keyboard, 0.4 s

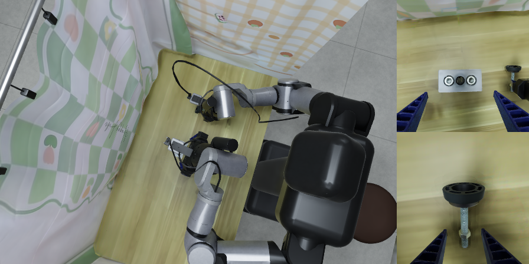R 48 1361 282, -23 97 10, 39 0 92, 46. L -44 1103 80, -43 88 20, 40 -1 92, 90. Camera 1423, 0 99 13, 100 0 0

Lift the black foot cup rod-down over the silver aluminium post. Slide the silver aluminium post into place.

R> a5 f33 w3 x1 L> a14 f30 w7 x1
